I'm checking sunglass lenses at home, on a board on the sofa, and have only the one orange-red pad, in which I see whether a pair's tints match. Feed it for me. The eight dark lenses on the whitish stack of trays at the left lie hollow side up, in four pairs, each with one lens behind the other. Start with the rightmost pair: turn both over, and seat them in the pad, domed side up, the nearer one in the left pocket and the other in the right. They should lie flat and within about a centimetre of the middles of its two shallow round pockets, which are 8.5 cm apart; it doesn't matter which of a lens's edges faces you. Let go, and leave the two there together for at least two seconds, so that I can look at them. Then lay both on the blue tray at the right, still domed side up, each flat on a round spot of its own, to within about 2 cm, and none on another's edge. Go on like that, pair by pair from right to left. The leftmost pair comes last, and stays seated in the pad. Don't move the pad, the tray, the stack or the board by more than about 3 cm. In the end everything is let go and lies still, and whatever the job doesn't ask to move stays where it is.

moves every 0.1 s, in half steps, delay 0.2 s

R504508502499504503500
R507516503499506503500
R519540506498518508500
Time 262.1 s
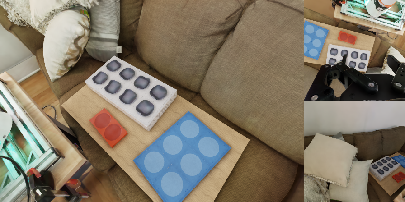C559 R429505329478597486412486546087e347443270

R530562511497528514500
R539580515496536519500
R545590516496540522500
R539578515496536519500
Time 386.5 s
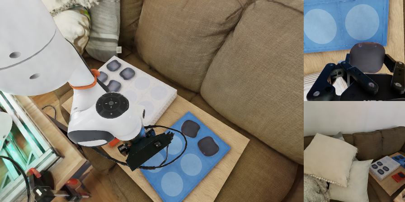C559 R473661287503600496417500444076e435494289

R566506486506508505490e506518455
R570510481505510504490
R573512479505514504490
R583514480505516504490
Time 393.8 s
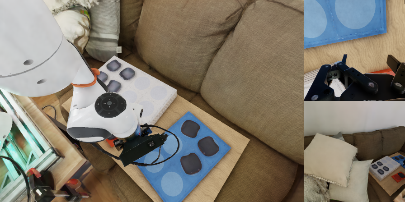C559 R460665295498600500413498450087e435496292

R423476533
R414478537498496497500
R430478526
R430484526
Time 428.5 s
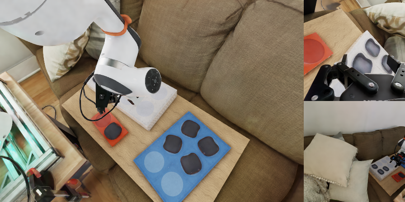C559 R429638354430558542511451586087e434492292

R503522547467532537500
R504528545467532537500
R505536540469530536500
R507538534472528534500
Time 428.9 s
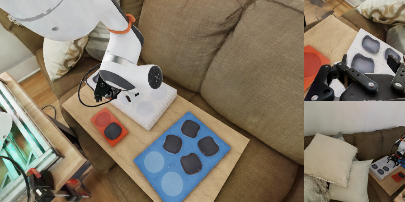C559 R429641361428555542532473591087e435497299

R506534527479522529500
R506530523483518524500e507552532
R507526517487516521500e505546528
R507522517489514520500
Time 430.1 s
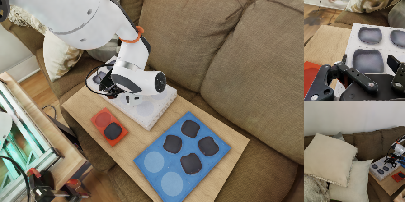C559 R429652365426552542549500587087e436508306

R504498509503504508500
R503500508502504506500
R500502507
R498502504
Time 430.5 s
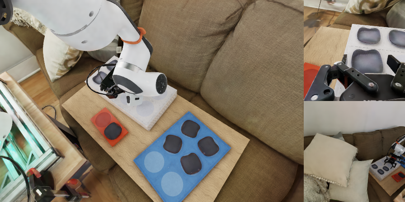C559 R430651365425550544551500586087e436509306

hold
hold
hold
hold
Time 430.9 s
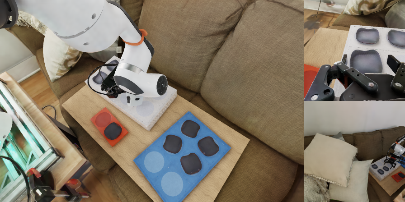C559 R430652366425549544551501586087e437511307

hold
R498510501
R497522502
R497536502
R497546502
R498540501
R501530502
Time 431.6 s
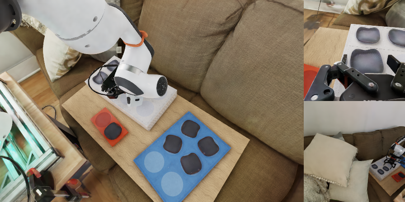C559 R429655366425549544551501586087e437513307

R504518502
R506510501
R506508501
R503506501
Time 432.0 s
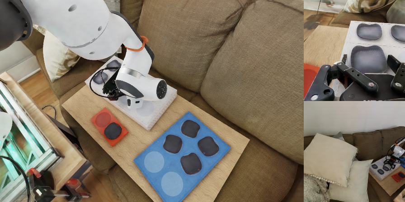C559 R429657366425548544551501586087e437515307

R500506500
R499506498
R499506498
R499506498
R499502498502498499479
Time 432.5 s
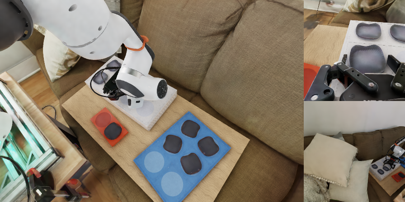C559 R429657366425549544551501586087e437515308

R499500498502498499479
R499498498500498500475
R496500498500500500484
R494494499500500500460
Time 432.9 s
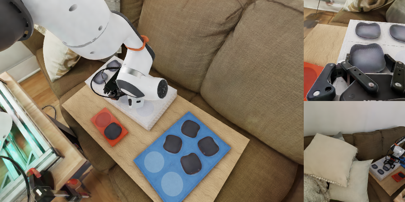C559 R430657366425549544551500586075e437516308

R494486499500500500460
R495470496503496498460
R494452495507494495490
R492434491517490489490
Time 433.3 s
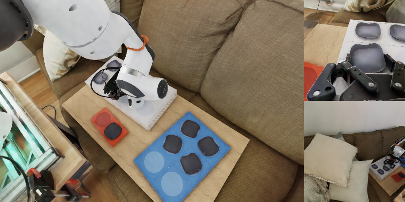C559 R430657366425549544551499586075e437514307

R489418488524486486490
R486410483532482480490
R484410477537478477490
R482416471541476475490
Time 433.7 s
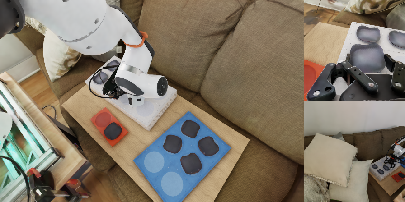C559 R430650366425549545543485589075e437509305

R480424468542476473490
R477436467540476473490
R476446465540476473490
R475452466540476473490
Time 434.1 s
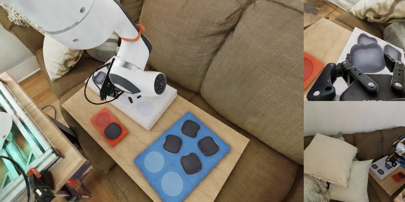C559 R429644363426549546531464588075e436503301

R475456466541474472490
R476458465540474470490
R476458465542474469490e487450456
R477458467540474470490
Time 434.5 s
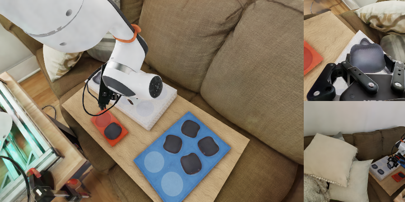C559 R427641359427550547514443581075e436499295

R477458467540474470490
R477458467540474470490
R479458466540474470490
R478460464540474470490
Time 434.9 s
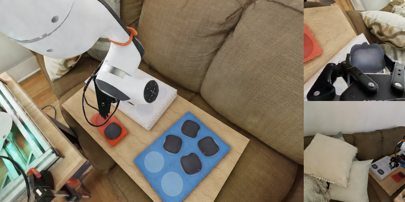C559 R425639355429550549495427568075e435496290

R478462464541474467490
R477468463541474467490
R477470463541474467490
R477474463538474467490
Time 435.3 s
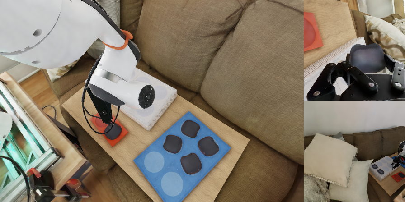C559 R423637351430550550476416549075e434494283

R477476463538474467490
R477476463538474467490
R477476463538474467490
R478478464538474467490
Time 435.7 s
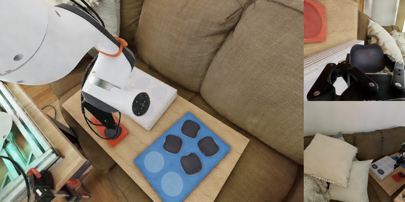C559 R420637346431551552457414528075e433494276

R478478464540474466490
R478480464540474466490
R479482466540474466490e478482450
R479486469540474466490e479486451
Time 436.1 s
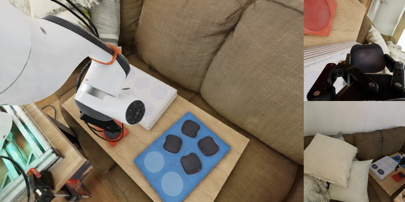C559 R418637341433552553441419505075e432494269

R481490472540474466490
R481498476537472465490
R482504481538474464490
R484508484538474464490
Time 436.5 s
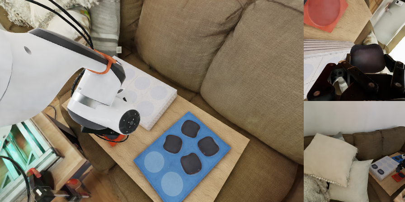C559 R416638335435553554429433480075e430494263

R484512487541474465490
R485516489540474466490
R488518489540476466490
R491526494540476466490
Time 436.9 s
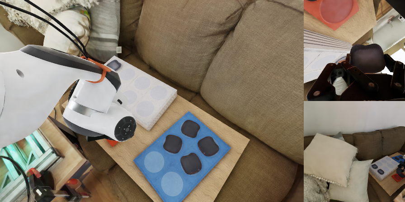C559 R415642332436554554424449461075e429497258

R494532499541476465490
R499538506540478466490
R504538509535480469490
R507536510531484474490
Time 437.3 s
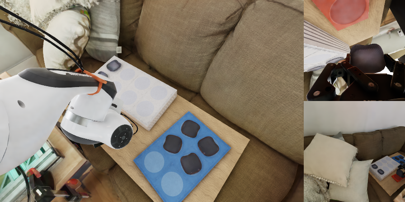C559 R413648330438555556423472442075e428504252

R508524509522488483490
R509520506519490485490
R509516503517492486490
R508514502516492484490
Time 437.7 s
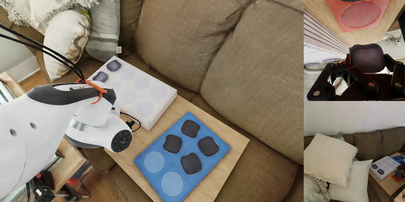C559 R413653331439554558425485435075e428510249

R506514501514492485490
R504510499512494489490
R504508499510494490490
R503510498512494489490
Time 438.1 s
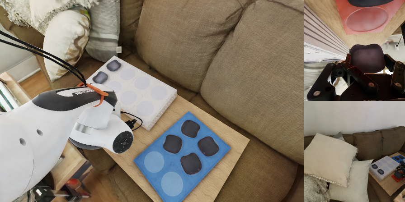C559 R413656331440555558427492432075e428513248

R503506498510496490490e483522468
R503504498509496492490e482522466
R504500499507500495490
R508494504505502497490
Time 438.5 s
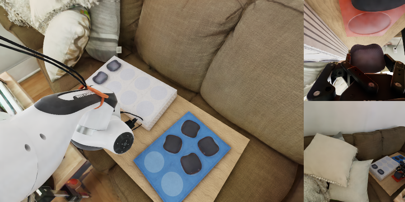C559 R413658330440555558429497429075e427516246

R510490508
R510488508
R509490506
R504492502
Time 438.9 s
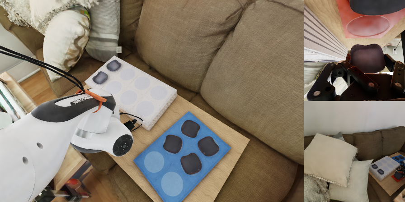C559 R413658330440555559429499429075e426517245

R498494501
R496496501
R493498500
R493498500
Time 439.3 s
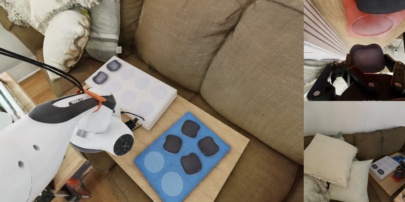C559 R415657331441555560429499430075e426517244

R496498501
hold
hold
hold
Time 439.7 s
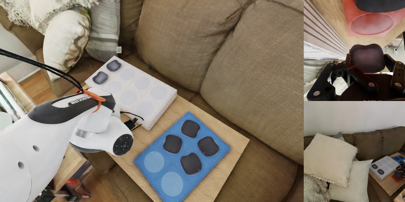C559 R414657331441554560429499430075e426518243

hold
R501506497
R502512499
R502524499
R503534501
R506546501
R507554500e502554503
R508558494e503552505
R510558490496498498490
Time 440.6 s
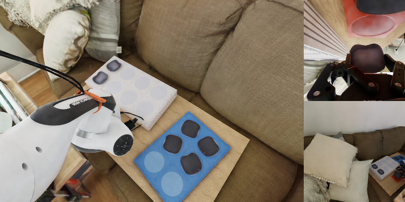C559 R414660331441554560429499430075e426521243

R514556485494500495490
R517552479490500492490
R519554475488498489490
R523562470484498484490
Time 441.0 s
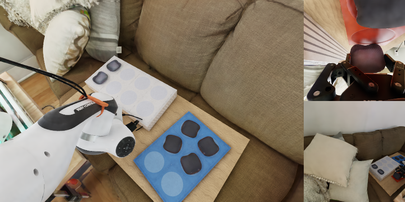C559 R414663331441555560428499430075e426524243

R525562469484498484490
R527568465482498481490
R529572461480496478490
R531576460477496474490
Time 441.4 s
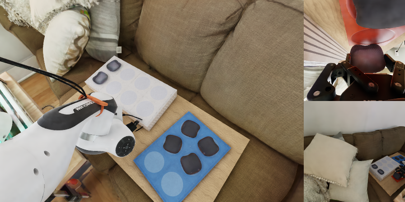C559 R415664331442556559428498431075e426523243

R531578457477496474490
R528578459476496475490
R524576464476496475490
R515564473480496482490
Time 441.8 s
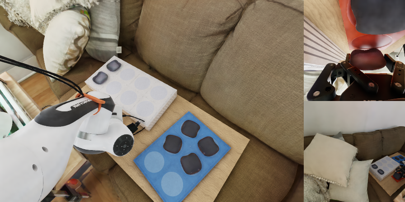C559 R418667328446563556427499431075e427522245

R509548477485494486490
R504536481489494491490
R502530482491496494490
R502528482491496494490e506508513
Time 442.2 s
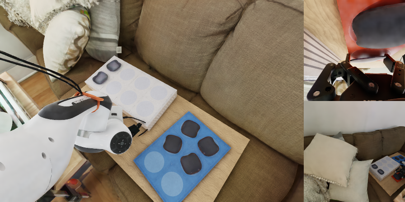C559 R419671327450569552428500431075e428522247

R502528482491496494490
R502528482494498495490
R502528482494498495490
R502528482494498495490
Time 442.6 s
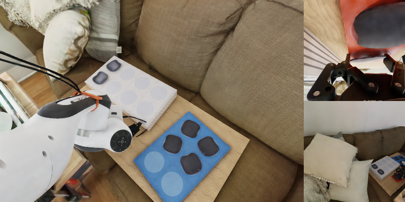C559 R419671327449569551428499430075e428522248

R502528482494498495490
R501520484495498496490
R501512487495498496490
R500502490495498496490
R500494490495498496490
R500494486495498496490
R500494483495498496490
R500494483
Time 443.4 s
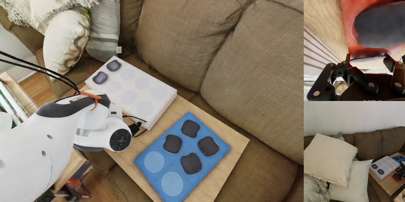C559 R419671327450570551428500430075e428522248

R498496482
R498496482
R498496482
R497498485
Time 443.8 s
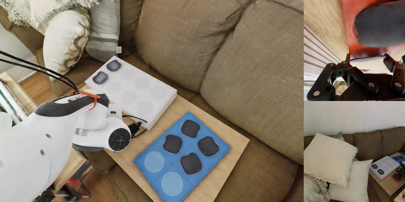C559 R419671327451571551428500430075e428521248

R499498488
R498500494
hold
hold
